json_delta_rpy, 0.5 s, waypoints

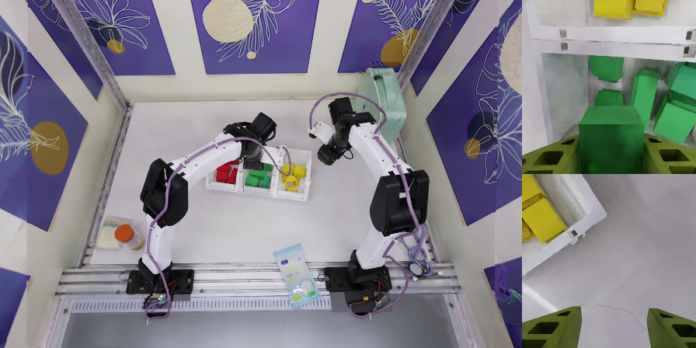R 383 -244 137, 29 5 -96, 71 -68 18, 40. L 376 -4 116, 34 -17 -93, -93 12 -36, 31. Camera -164 -11 946, 50 0 -86, -1 -100 -1

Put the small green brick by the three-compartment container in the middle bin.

{"right": {"grip": 0.43}, "left": {"position": {"x": 2.2, "y": -7.3, "z": 3.0}, "rotation": {"roll": -2.3, "pitch": -0.4, "yaw": -1.2}, "grip": 0.20}}
